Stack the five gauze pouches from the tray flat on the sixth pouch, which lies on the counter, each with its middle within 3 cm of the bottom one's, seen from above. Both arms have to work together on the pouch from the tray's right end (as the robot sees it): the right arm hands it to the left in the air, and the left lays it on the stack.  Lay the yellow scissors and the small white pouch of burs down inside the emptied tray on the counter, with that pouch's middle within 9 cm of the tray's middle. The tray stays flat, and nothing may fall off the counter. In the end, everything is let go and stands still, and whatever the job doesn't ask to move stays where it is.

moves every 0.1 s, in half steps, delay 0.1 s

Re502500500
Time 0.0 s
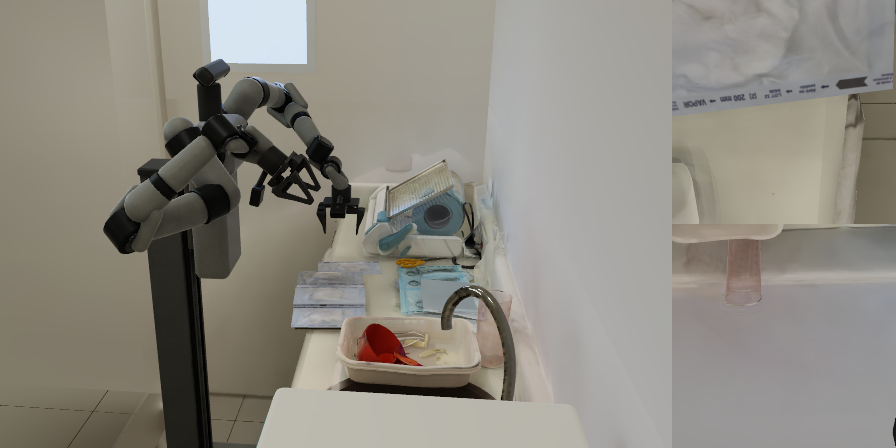C520 R491619623577563490514499599089e393631601 L505683734499600500400499510089e460595794

R504498500e504500498
R510498499502498500500e510498495
R516498498504496500500e515498490
R522496500504494500500e521496488
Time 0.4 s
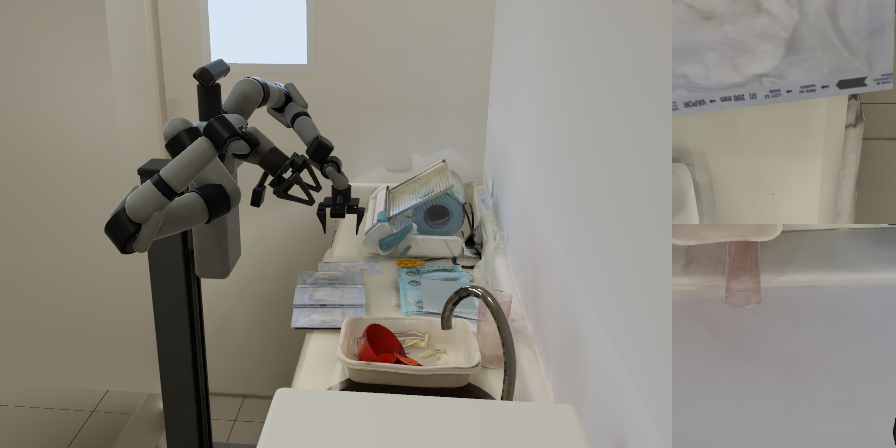C520 R492620623577563491513497599089e394631600 L505683734499600500400499510089e460595794

R528494501504494498500e525494485
R532494501506494497500e528494483
R536494502506492499500e532492483
R541492504506490499500e538488480
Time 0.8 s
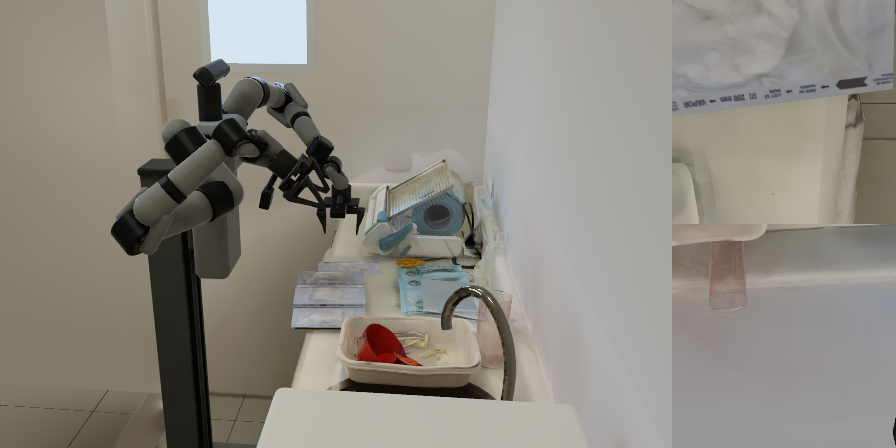C520 R499621623576564498508493599089e399631598 L505683734499600500400499510089e460595794

R543492506506490499500e540484480
R545492506506490501500e542484480
R547494507506490501500e544480480
R549492507504490502500e544476481
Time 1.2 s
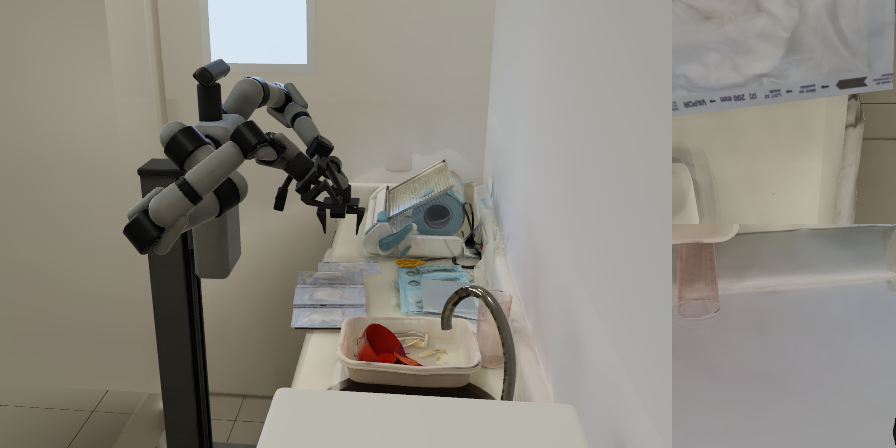C520 R506622624575566506502488599089e406629594 L505683734499600500400499510089e460595794

R549496509504490502500e544472481
R549496511502488502500e544470481
R548498513502488504500e547466483
R545498512501490506500e545462485
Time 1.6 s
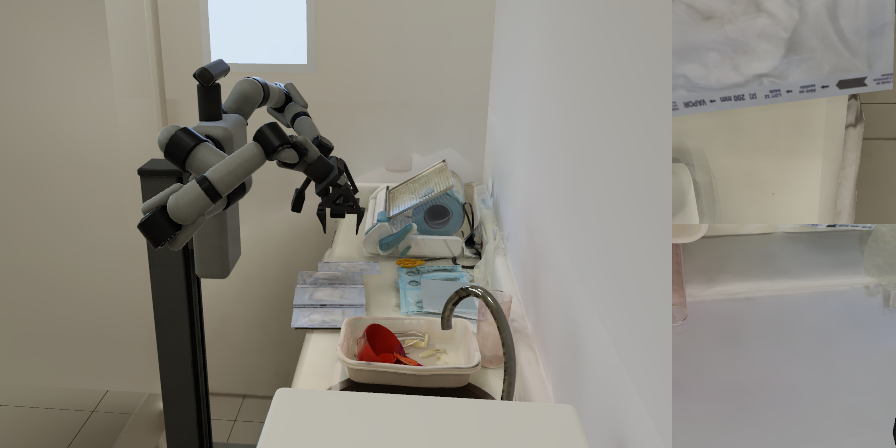C520 R516624626571568515494485599089e415624591 L505683734499600500400499510089e460595794

R543498510499490506500e543458486
R541500510497490506500e539454488
R537502508497490506500e535452490
R533504505495492507500e531450493
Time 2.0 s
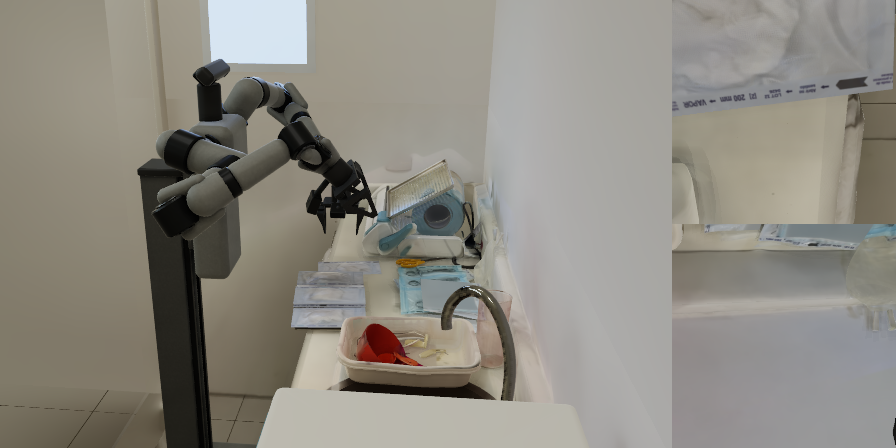C520 R524627629565573520488484598089e423616588 L505683734499600500400499510089e460595794

R528508501495494507500e528448495
R522510500493494509500e524446498
R518514496491494509500e520444500
R513510491491494509500e516444500
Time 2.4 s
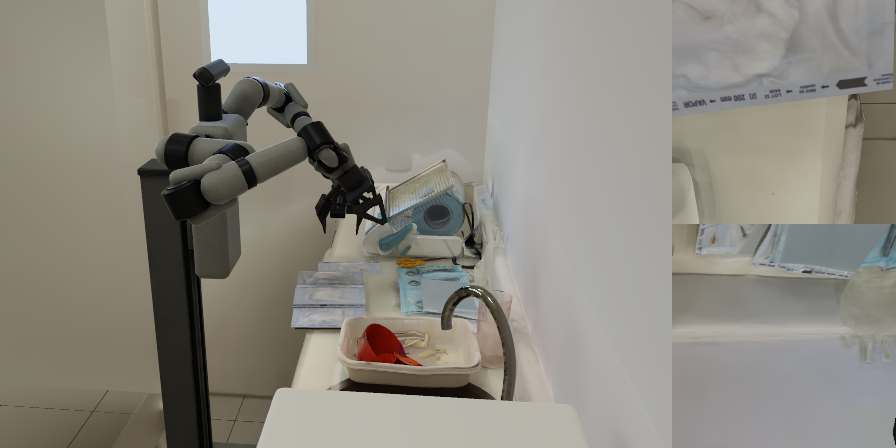C520 R528633631557579522483485597089e429607587 L505683734499600500400499510089e460595794

R507508485491496509500e510442503
R500512480491498509500e505444506
R496514478489498509500e501446506
R489516473489498511500e499448508
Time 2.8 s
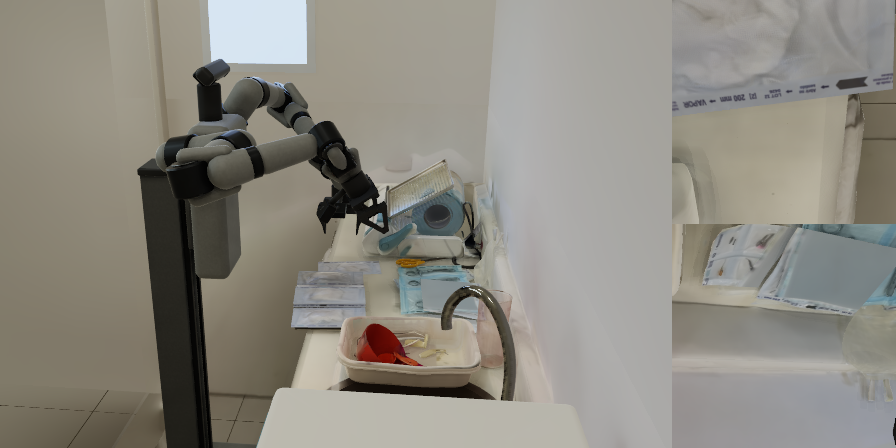C520 R528638629549585519480489597089e431597588 L505683734499600500400499510089e460595794

R485510471491500509500e493448509
R482504466489500507500e487450509
R476512462489502509500e485454512
R472514465491502509500e483458512
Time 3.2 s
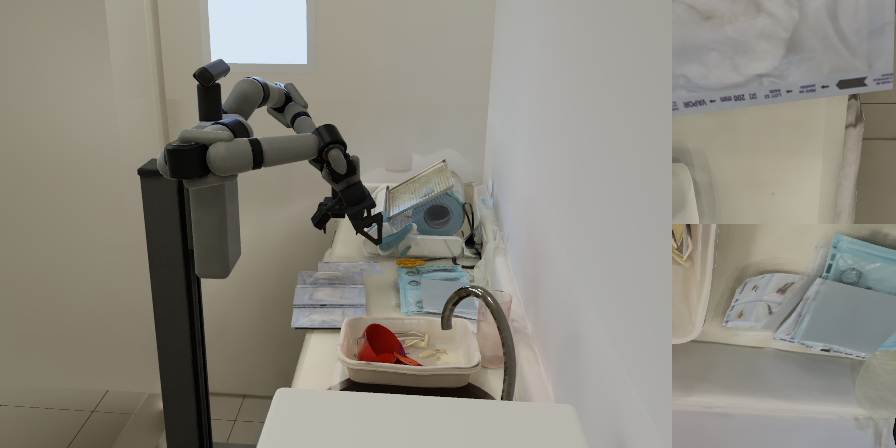C520 R523644625541590515480493598089e430588589 L505683734499600500400499510089e460595794

R472508463491502507500e481460512
R470506463493504507500e479464512
R470506463493504507500e479466512
R468508463493504507500e479470512
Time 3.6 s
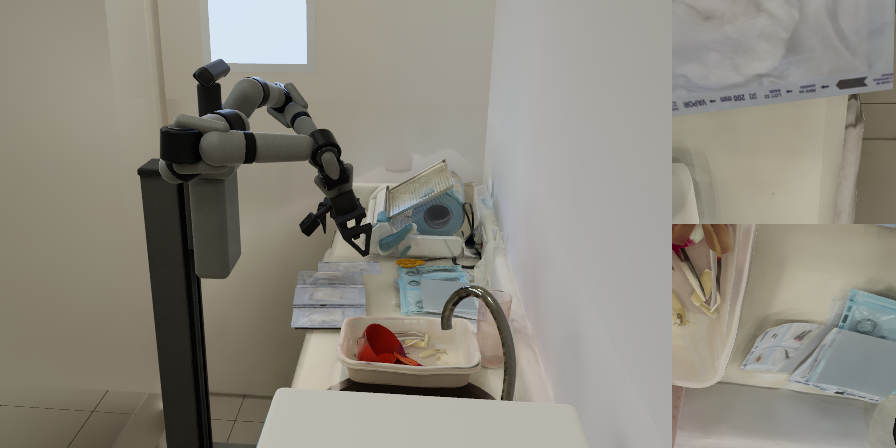C520 R516649619534594510481496598089e426581591 L505683734499600500400499510089e460595794

R469506467495502507500e479474512
R471502469494502505500e479476510
R473500471494504503500e479478510
R473502475496504502500e481482510
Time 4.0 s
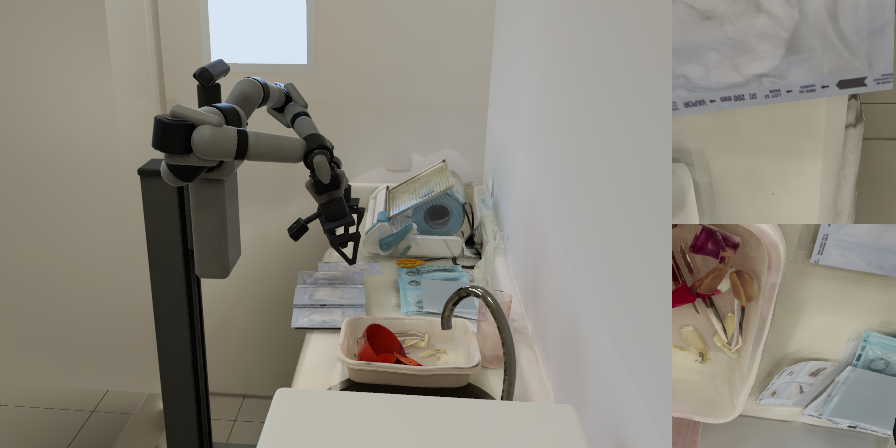C520 R509652614528596507482499598089e423577593 L505683734499600500400499510089e460595794

R478502482498502504500e485486508
R484500485e489492507
R489498487498502500500e490492505
R493496487e492494505
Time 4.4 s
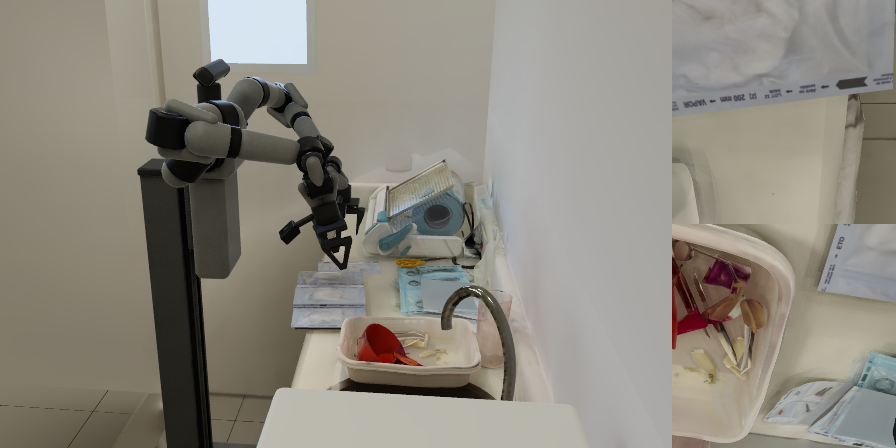C520 R504653612525597506482498598089e420575595 L505683734499600500400499510089e460595794

R503492490e496496502
R503496490
R501496494
R501496494
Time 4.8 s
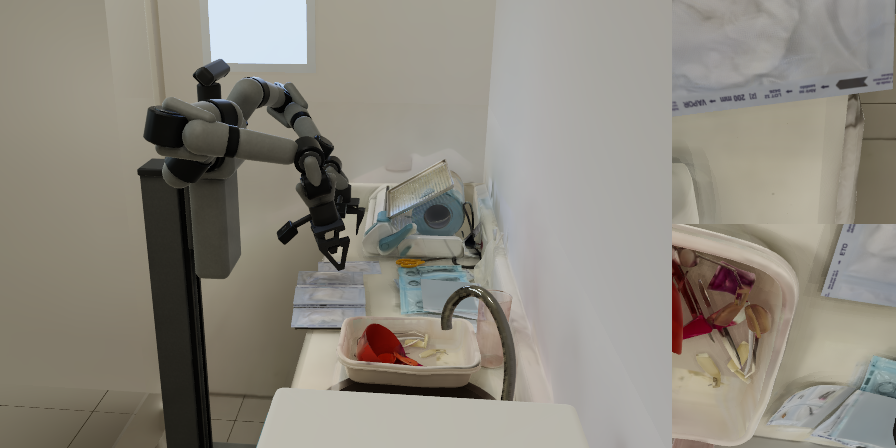C520 R504653611526597505483499598089e419574595 L505683734499600500400499510089e460595794

R501496494
R503496494
R501498494
R502498496
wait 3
L499500492502508500493
L498500484502516498493
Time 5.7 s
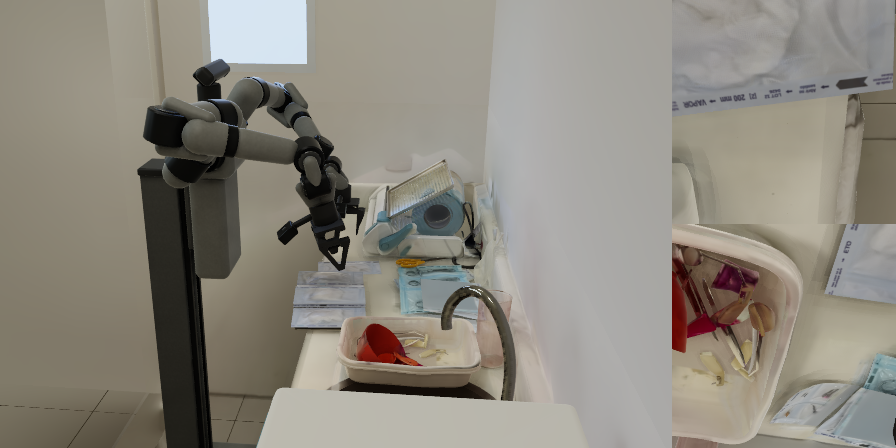C520 R504653610526596505483499599089e419574595 L506683734499600500401499510088e460595793

L495500470502528496500
L494500464504534496500
L494498458504538496500e522480476
L498498458505538493500e523476474
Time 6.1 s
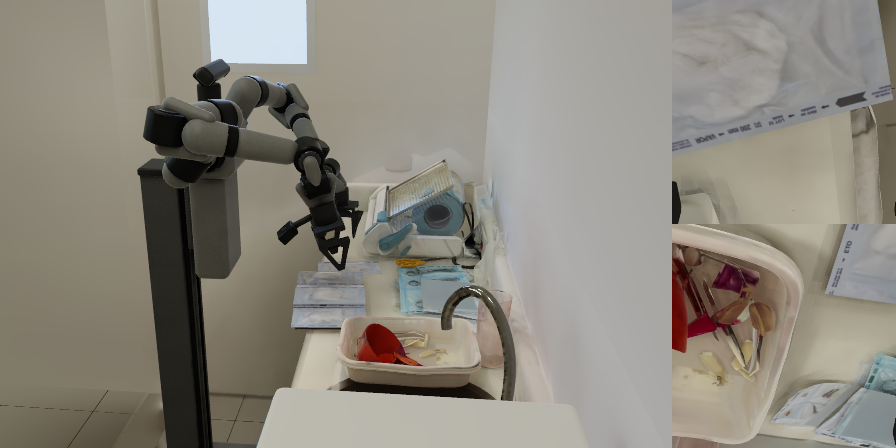C520 R504653610526596505483499599089e419574595 L504684728501600502404501529082e462595792

L506494459505538489500
L504494457503538492500
L498496462503538494500
L494502462506538495500
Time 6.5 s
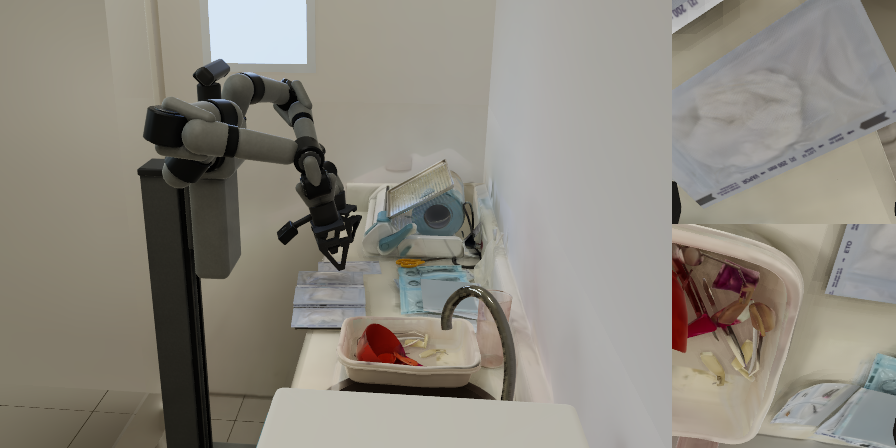C520 R504653610526596505483499599089e419574595 L503683720507600503416504554082e466592787

L496500460505538493500e523484472
L496498460505538493500e525480469
L500496458505538491500
L504496457503538492500
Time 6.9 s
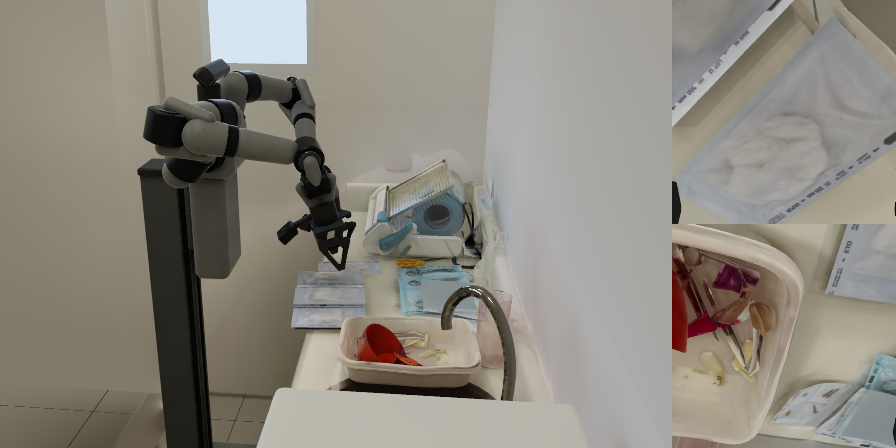C520 R504653610526596505483499599089e419574595 L502684712512599505433505574082e470590782

L494500460506538495500
L494502464506538495500
L496500462505538493500
L496500462505538493500
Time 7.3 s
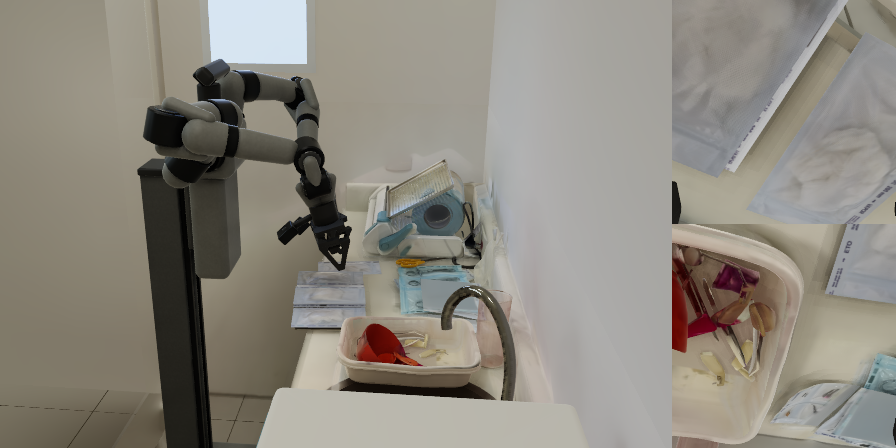C520 R504653610526596505483499599089e419574595 L501684704517598503455505589082e474589778

L494500460505538493500
L494502464505536493500e519488468
L496502480506524495500e514486475
L500498480504520496500
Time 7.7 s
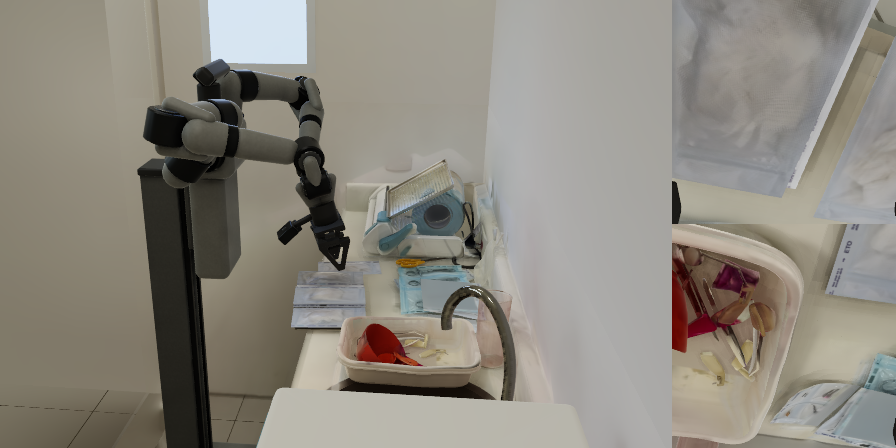C520 R504653610526596505483499599089e419574595 L499684697521598502478503597082e478588773

L502498478502520496500
L498500478502520498500
L500500484502516496500
L503498490500510496500
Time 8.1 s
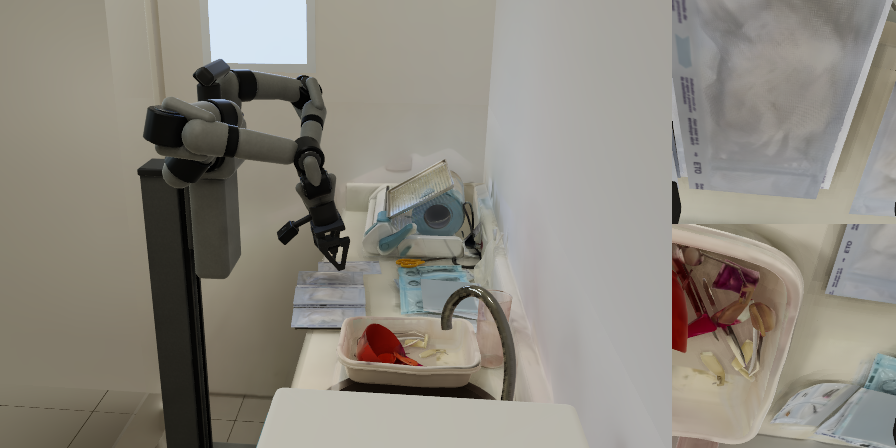C520 R504653610526596505483499599089e419574595 L499684694523597501490501600082e479587770

L499500490500510498500
L499500490502510498500
L499500488502512498500
L499500488502512498500
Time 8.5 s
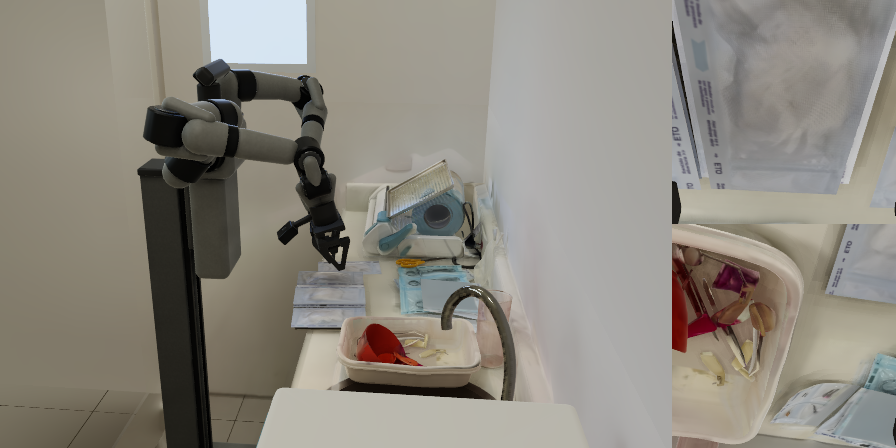C520 R504653610526596505483499599089e419574595 L499684691524597500497501600082e480587768

L501500492502508498500
L502500496
hold
hold
